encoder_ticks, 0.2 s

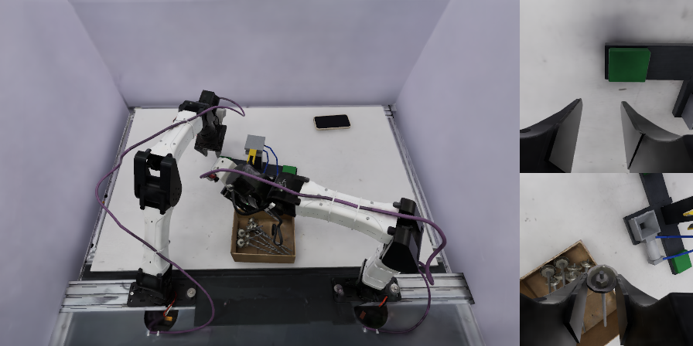R joints 65 95 87 -42 18 -1, 224 54 198, 54 43 -72, 78 -57 24, 30. L joints -16 130 119 -63 -1 -5, 460 179 88, 28 -5 -96, -19 -98 0, 44. Camera -158 15 926, 53 -1 -85, -2 -100 0
2787,3129,3033,1575,2251,2042,30,1867,3523,3398,1337,2036,1994,44

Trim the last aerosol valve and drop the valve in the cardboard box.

2782,3137,3060,1537,2123,1955,0,1867,3528,3402,1336,2036,1993,45
